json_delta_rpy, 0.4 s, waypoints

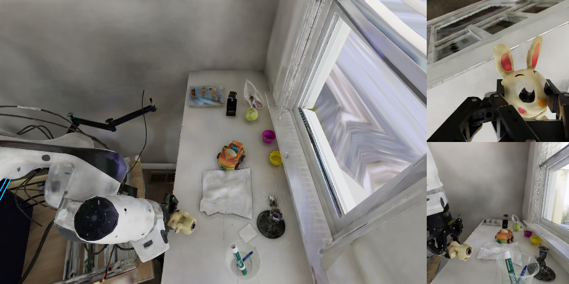R 262 -212 58, 29 24 -93, 55 75 37, 49. Camera 311 -471 720, 19 60 -77, 95 -31 0

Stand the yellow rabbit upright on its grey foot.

{"arm": {"position": {"x": 9.1, "y": 4.9, "z": 78.8}, "rotation": {"roll": 21.4, "pitch": -5.2, "yaw": -27.8}, "grip": 0.10}}
